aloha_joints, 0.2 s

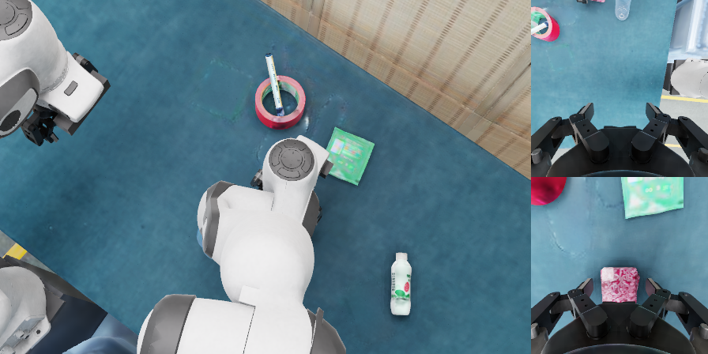R joints 17 19 2 -141 -2 160 -23, 447 -86 30, 0 0 -100, 0 -100 0, 85. L joints 1 -40 -1 -153 1 112 46, 328 257 307, -3 2 -100, -100 0 3, 85. Camera 184 -212 1374, 21 14 -97, 55 -84 0
[0.019, -0.696, -0.014, -2.670, 0.009, 1.949, 0.795, 1.00, 0.304, 0.328, 0.035, -2.469, -0.032, 2.799, -0.408, 1.00]

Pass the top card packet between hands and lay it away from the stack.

[0.019, -0.696, -0.014, -2.670, 0.009, 1.949, 0.795, 1.00, 0.311, 0.334, 0.030, -2.461, -0.040, 2.792, -0.387, 1.00]
